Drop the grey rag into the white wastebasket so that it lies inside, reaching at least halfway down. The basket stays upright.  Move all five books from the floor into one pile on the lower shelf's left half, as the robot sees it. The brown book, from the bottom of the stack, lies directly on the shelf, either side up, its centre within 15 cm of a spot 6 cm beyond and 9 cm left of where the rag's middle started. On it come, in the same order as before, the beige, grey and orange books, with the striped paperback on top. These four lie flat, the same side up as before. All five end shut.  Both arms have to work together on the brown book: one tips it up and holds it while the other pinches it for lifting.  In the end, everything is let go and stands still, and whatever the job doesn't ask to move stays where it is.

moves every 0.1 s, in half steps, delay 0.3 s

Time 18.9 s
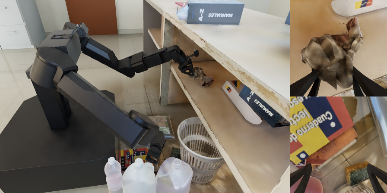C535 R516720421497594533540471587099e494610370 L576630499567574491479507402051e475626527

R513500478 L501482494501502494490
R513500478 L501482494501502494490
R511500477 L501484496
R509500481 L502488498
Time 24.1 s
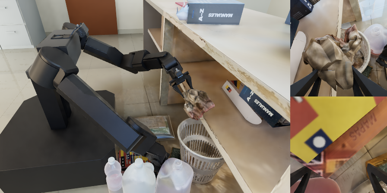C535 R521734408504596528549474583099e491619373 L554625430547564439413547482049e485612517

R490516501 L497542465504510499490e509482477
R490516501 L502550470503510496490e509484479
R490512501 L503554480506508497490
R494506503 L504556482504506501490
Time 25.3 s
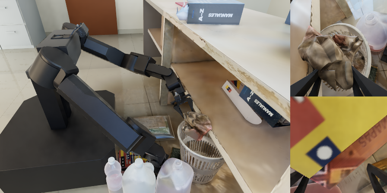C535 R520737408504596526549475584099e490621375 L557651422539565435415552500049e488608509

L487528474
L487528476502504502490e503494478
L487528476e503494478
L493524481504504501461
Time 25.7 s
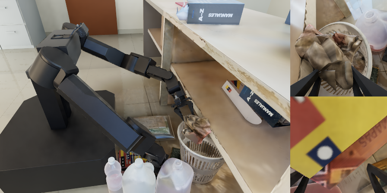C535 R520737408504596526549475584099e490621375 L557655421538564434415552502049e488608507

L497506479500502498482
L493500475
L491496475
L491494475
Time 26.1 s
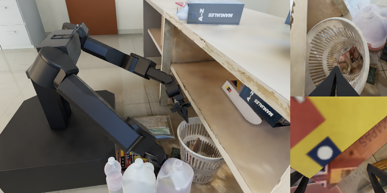C535 R520737408504596526549475584099e490621375 L556660421537566435414551503000e488608506

L491494475
L493494475
L495494479
L497498490
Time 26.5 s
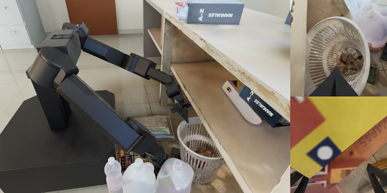C535 R520737408504596526549475584099e490621375 L557660421537566435414551503000e488608505

hold
L501502504
hold
hold
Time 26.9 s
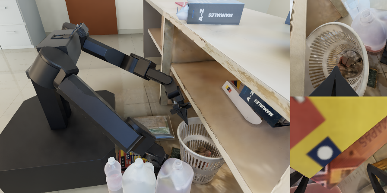C535 R520737408504596526549475584099e490621375 L555660418536566434414552504000e488608504

R497502508 L490494529502508500514
R494502515502498500500 L478488556502516498514
R491502525 L479482582505518497513
R493502525 L494486572505510497500
R491500533 L492476557503512494515
R489500535504496503500 L479472554503518496515
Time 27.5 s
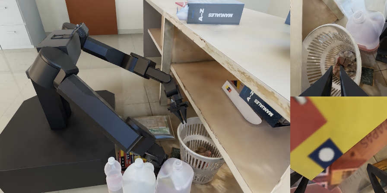C535 R520737408504596526549475584099e490621375 L552659422530566432414551511013e488608508

R489498539506496503500 L474470571505520497509
R492498531504496503500 L495480568505510495500
R494498531504494503500 L491484563503510494514
R499498534502492500500 L472484559503518496514
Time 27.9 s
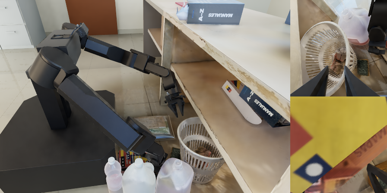C535 R519738411504596526548475584099e490622376 L547657432523567429417551521028e487605519

R505498539502490500500 L470482575505522495509
R508494542502490500500 L476490588505518491515
R511492550504488499500 L471500581505518491514
R511492556506488499500 L463506568503520492508
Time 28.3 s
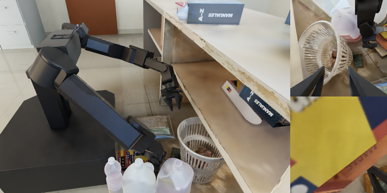C535 R517738414501596526545476586099e491622378 L543655443516568428421552531042e485602530

R512490562506488499500 L463512564503520490515
R513488566506486497500 L463516566504520486514
R513486570508484497500 L459524565504520488508
R510486572508484499500 L455530563503520490514
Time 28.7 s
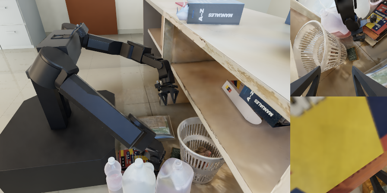C535 R517739415499597525540478589100e491623382 L537657457510569428429556543059e482599542

R509486568506484499500 L454538558503520490514
R507486566506484499500e502504527 L452540556501520490508
R507488555508490499500e500504516 L462534541501512496500
R510486558510496499500 L459542537503510496514
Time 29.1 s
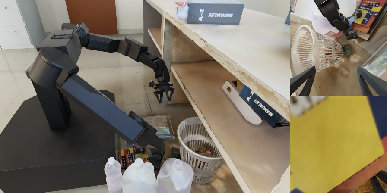C535 R518739421497597524532478592100e492623386 L531661468506569428443562554078e477597550

R502490557508490501500 L455546534501516490514
R502490563508486499500 L446552541501516492508e463526533
R499490568508484499500 L446566537505510493506
R494490570508482501500 L449564519503510492505
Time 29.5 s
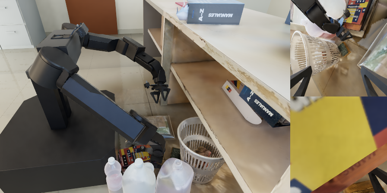C535 R519738424495597524525478594100e493624389 L526666474504570428453565560088e474598555

R495490568506484501500 L453554508501510492500
R496490558506490501500 L456558500503506494500
R497490548508494501500e499504510 L458566496505502493500
R499490538508496501500e498504502 L456568486503502492500
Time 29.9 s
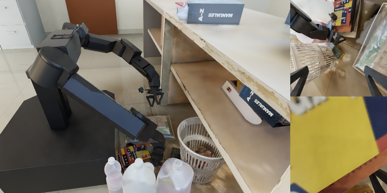C535 R519739429493597523517478596100e493624393 L517678479502571429467567566099e468604559

R502486531508502501500 L453568473503504492500
R502486518508502501500 L456566468503504492500
R502484514508500501500 L458564456501504492500
R502484514508500501500 L468544465
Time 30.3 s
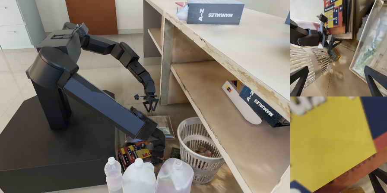C535 R519738432492597523512478597100e493625395 L512688479507573432473567569100e466609559

R502480512506500501500 L468546471500502498500
R503480508506500501500 L477554475503500492500
R505478505506500501500 L460570464505502493500
R509480505 L464552469
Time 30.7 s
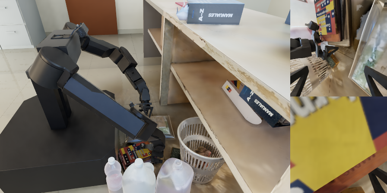C535 R519738432492597524512477597100e493625394 L505700472511574433480568571100e465618555

R514452502 L480522483
R516424498
R520430503506502499500
R515428508506504499500
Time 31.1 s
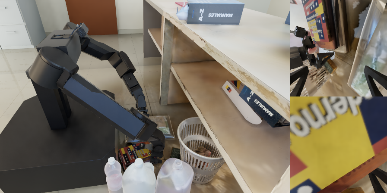C535 R517737431491597524512477597100e493623392 L500710468514575435484566573100e464624550

R502424512506504501500
R498420512508500503500
R495428493503506508477
R473442476498512518477
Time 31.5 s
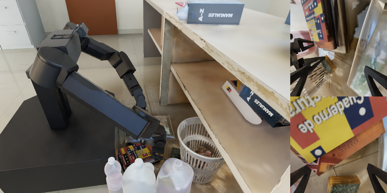C535 R518726430490597523512478597100e496615385 L500710468514575435484566573100e464624550

R453460459495512524463
R454468455493512525476
R474474472496510516487
R476476472496508514476
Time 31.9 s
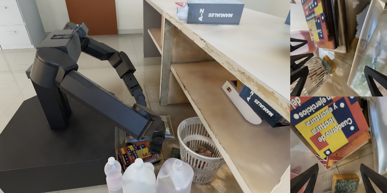C535 R514717428484596522517481597075e498609379 L500710468514575435484566573100e464624550

R466478465493510519476
R469480459494510517486
R487484474497506508500
R491484481499506508475
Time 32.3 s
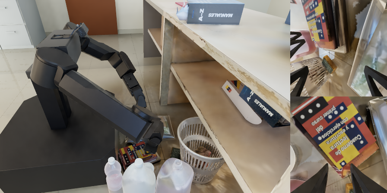C535 R503714420470594518526490596031e497606374 L500710468514575435484566573100e464624550

R488482482499506510475
R489484478497506508488
R493484479497506506500e491496477
R496484485499506506500e493496479
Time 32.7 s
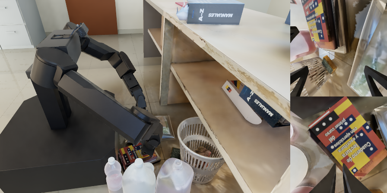C535 R498713416462591516530496595006e496606371 L500710468514575435484566573100e464624550

R499486494501506504500
R493490493499504504500
R489490492499506506500
R489490492501506506500
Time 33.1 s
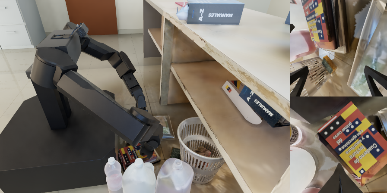C535 R496711412459590514532500595000e496605369 L500710468514575435484566573100e464624550

R495492493
R499494496
R498494498
R500494498
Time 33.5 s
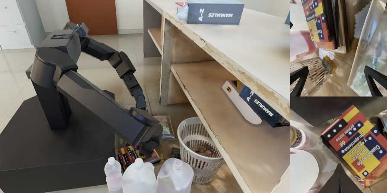C535 R495711411456589513533502594000e495605368 L500710468514575435484566573100e464624550

R500494498
R500494498
R500494500
R499496504
R501496504
R502496502
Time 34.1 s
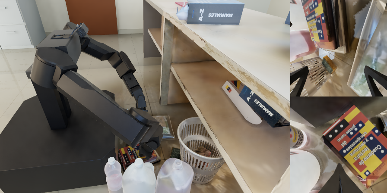C535 R494711410456589514534503594000e495605368 L500710468514575435484566573100e464624550

hold
hold
hold
hold
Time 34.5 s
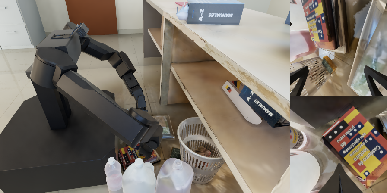C535 R494710410456588515535502594000e495605367 L500710468514575435484566573100e464625549

R511514495500506498500 L505518478
R519528491500510498500 L512538455
R521538481498514498500 L514544441
R526548473496516497500 L516546446
R529548480498518498500 L524552461
R527540481494514497500 L519544476
R515522496496506497500 L515542480
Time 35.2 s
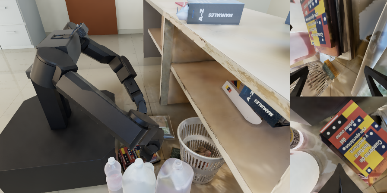C535 R496714409457589519540500592000e494607367 L502716458513574434484567572100e466629541

R506510513 L516542484
R502506514 L514546488
R500508512 L510542489
R500528512 L508536499
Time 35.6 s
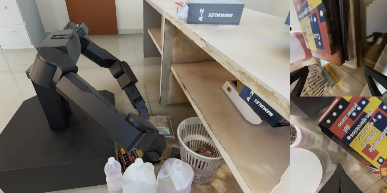C535 R500719405460589521547501588000e493610367 L505724451514574434484567572100e467634529

R500548514 L507532507
R497560510 L503518508
R498562498 L501508506
R503554492 L501502504
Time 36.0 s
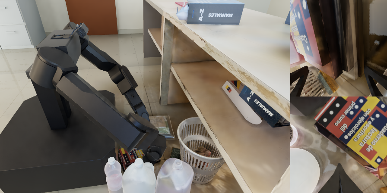C535 R500721406461589522548499588000e492612369 L507730448514574434484567572100e467638521

R503550492
R501546494
R499546496494498499500
R497544494494498499500
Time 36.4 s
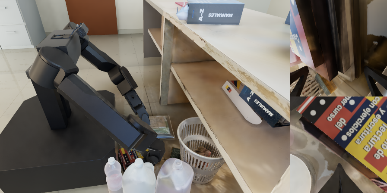C535 R500731408460589523548499588000e491620375 L507732449515575435483567573100e467638520

R497544492494496499500
R497530490494496501500
R497516490494498499500
R496506499 L505498493
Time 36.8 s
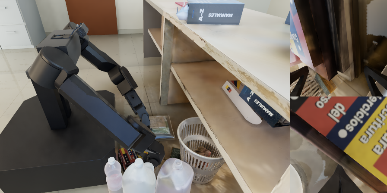C535 R500737409461589524549498587000e490625381 L507732449515575435483567573100e467638520

R491504509 L508498485
R487502520 L512496484
R484500530 L516496488
R484498540502500502500 L520496499
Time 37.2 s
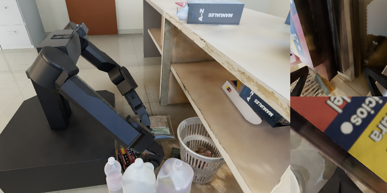C535 R500740409461590522549500587000e489627384 L507732448514575435483567573100e467638519

R484496546504502503500 L520496499
R485496552506504503500 L522494501
R483498554506506503500 L525490506
R480500556506508501500 L529488508
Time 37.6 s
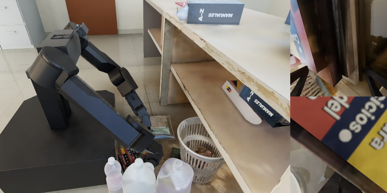C535 R499741409462590520550502587000e489627384 L508733446513575435483566573100e468639516

R477500562508508503500 L535488513
R471498565509508505500 L536490515
R471498565510508503500 L537488513
R468498568512508504500 L535486509
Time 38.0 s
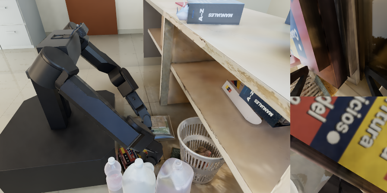C535 R499740412465591521558503582000e489627383 L509733447512575435483566573100e468638515

R466496568511508506500 L537484509
R467496564513502506500 L533484507
R469496562513496506500 L528484504
R472492543511496506500 L521482509
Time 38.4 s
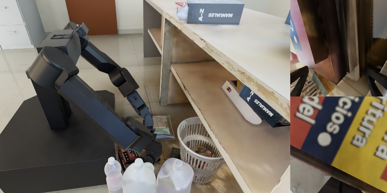C535 R499741414468592523566504575000e488628382 L511734450511575435483566574100e469638514

R476488527511496506500 L514480516
R478478513512496504500 L509476523
R486474498508496503500 L502474527
R490448499506496503500 L492468527
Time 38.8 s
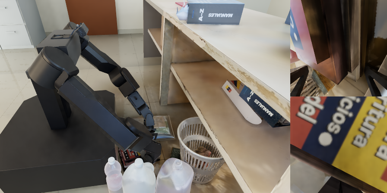C535 R498741416468591525567503574000e488628381 L513733451512576436483565574100e469638514

R498430498 L484464526
R512418500504498499500 L483460522
R514418504505498497500 L476468511
R505420507 L469476504
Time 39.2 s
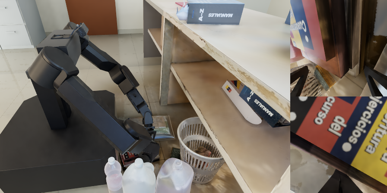C535 R494735415464589528566503575000e487625375 L510730452513575436483566573100e469636521

R501416508503496496500 L461484503
R505442507503498494500 L473492508
R507442509502496486500 L467498508
R503444505496496483500 L456504508
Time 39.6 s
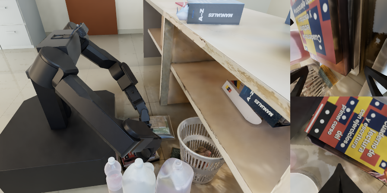C535 R494721415465589528566502575000e488617365 L505725452514575435484567573100e467635529

R503434506498494484500 L446506509
R509452507502496486500 L458508510
R505462507502496488500 L468504510e479510521
R502468498498496488500 L472504512e479510519
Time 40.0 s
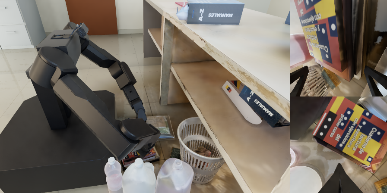C535 R494713416471592526565499576000e487612359 L501723451515574435485567573100e466635531

R504466501498496488500 L470504512
R506468501499498490500 L478504515
R506472503499498492500 L484504514
R506476499499498492500 L482506516
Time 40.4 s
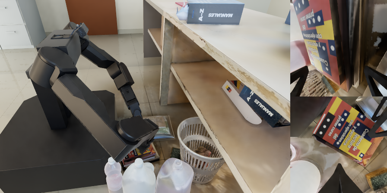C535 R495705417480595524563494578000e486608355 L494724449514574434485567573100e463637533

R508476499499498490500 L480506515
R508476497499498490500 L481506518
R506478499499498494500 L483506518
R506484499 L487506518
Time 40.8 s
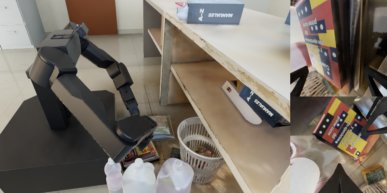C535 R495701417484596523561491578000e485607353 L492724448514574434485567572100e462638534

R508490499 L489508519
R506492497 L493508521
R506492497 L493508521
R505494497 L493508521
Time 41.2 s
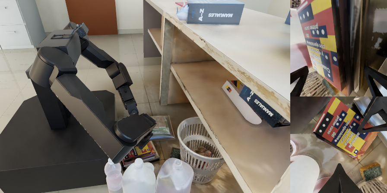C535 R495699418487597522561490579000e485606352 L490724448514574434485568572100e462638534

R505498497 L493508521
L494506515
L495502505
hold
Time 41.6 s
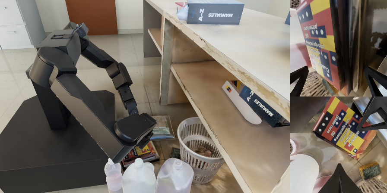C535 R496699417487597522560490579000e485606351 L490724448514574434484568572100e461638535

hold
hold
hold
L493506491497498504500
